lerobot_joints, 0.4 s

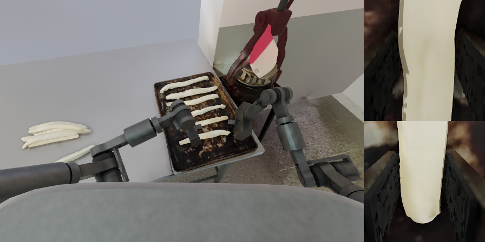R joints 138 -78 -109 -72 34 106 -60, 522 -250 75, 10 20 -97, 98 -21 6, 24. L joints -120 -110 152 -68 -17 82 4, 497 -59 65, 14 -27 -95, -94 -35 -4, 30. Torso joints 428. Base. Camera 63 -2 808, 59 2 -81, 2 -100 -1
{"right_j1.pos": 137.6, "right_j2.pos": -78.3, "right_j3.pos": -109.0, "right_j4.pos": -71.9, "right_j5.pos": 34.1, "right_j6.pos": 105.5, "right_j7.pos": -59.5, "right_grip.pos": 26, "left_j1.pos": -120.4, "left_j2.pos": -110.5, "left_j3.pos": 152.1, "left_j4.pos": -67.7, "left_j5.pos": -17.3, "left_j6.pos": 81.8, "left_j7.pos": 4.1, "left_grip.pos": 32, "t1.pos": 427.8, "forward.pos": 0.0, "left.pos": 0.0, "turn_left.pos": 0.0}

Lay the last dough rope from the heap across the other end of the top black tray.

{"right_j1.pos": 137.7, "right_j2.pos": -78.3, "right_j3.pos": -109.1, "right_j4.pos": -71.9, "right_j5.pos": 34.0, "right_j6.pos": 105.6, "right_j7.pos": -59.4, "right_grip.pos": 35, "left_j1.pos": -120.3, "left_j2.pos": -110.4, "left_j3.pos": 152.1, "left_j4.pos": -68.4, "left_j5.pos": -17.3, "left_j6.pos": 82.2, "left_j7.pos": 4.0, "left_grip.pos": 43, "t1.pos": 427.8, "forward.pos": -0.1, "left.pos": 0.2, "turn_left.pos": 0.0}
